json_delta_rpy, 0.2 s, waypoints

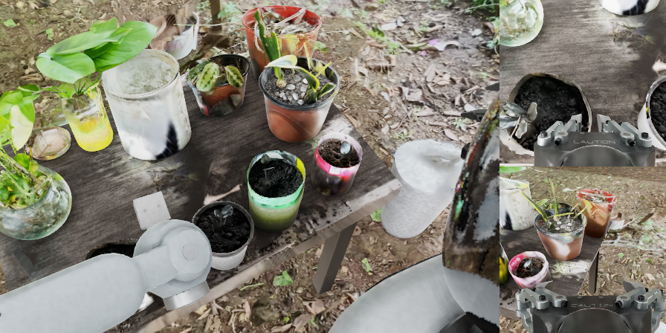R 413 -432 256, 72 33 -61, 41 -91 -1, 101. L 399 232 98, 47 10 -88, 8 -99 -8, 24. Camera 5 201 863, 56 -22 -80, -37 -93 0

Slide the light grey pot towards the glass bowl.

{"left": {"position": {"x": -1.6, "y": 0.3, "z": 0.0}, "rotation": {"roll": 0.0, "pitch": 0.4, "yaw": 0.0}, "grip": 0.00}}
